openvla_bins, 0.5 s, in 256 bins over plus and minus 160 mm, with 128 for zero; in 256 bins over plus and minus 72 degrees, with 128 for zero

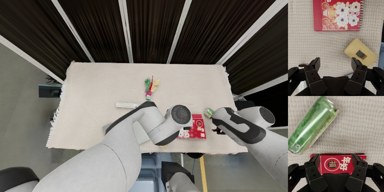R 458 187 759, -9 34 94, 0 94 -34, 65. L 150 167 699, 7 32 94, 0 95 -32, 65. Camera 859, 0 -34 -94

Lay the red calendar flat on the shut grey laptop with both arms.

127 129 130 128 128 128 195 147 141 165 128 128 127 195
